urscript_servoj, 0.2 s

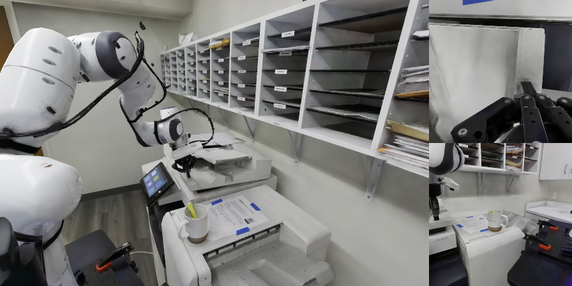R joints 33 35 -9 -109 -11 151 -36, 610 261 108, 19 -10 -98, -92 33 -21, 1. Camera 11 -466 592, 70 64 -32, 68 -74 0
servoj([0.5839, 0.6147, -0.1575, -1.8988, -0.1856, 2.6403, -0.6311])
rq_move(251)

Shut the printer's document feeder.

servoj([0.5415, 0.6906, -0.1162, -1.8594, -0.1420, 2.6937, -0.6560])
rq_move(252)
